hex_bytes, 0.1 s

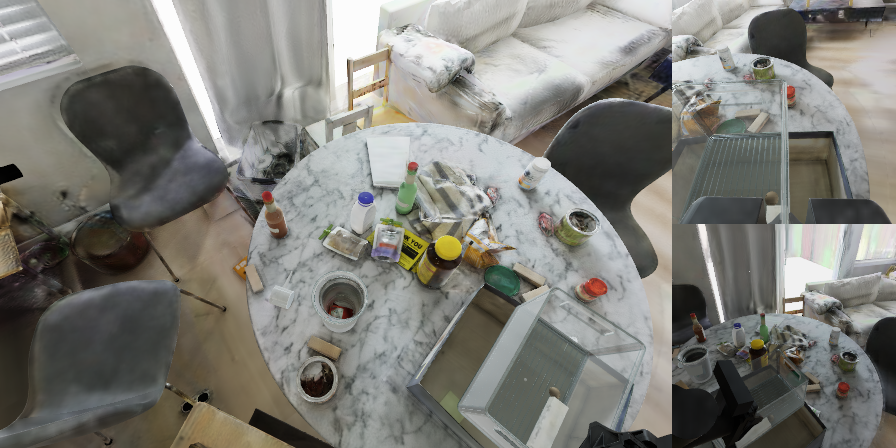R 381 555 -17, 57 46 69, 74 9 -67, 3. Camera 771, -1 85 53, 100 1 0

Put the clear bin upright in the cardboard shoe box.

7798168518027EB7FDFFF
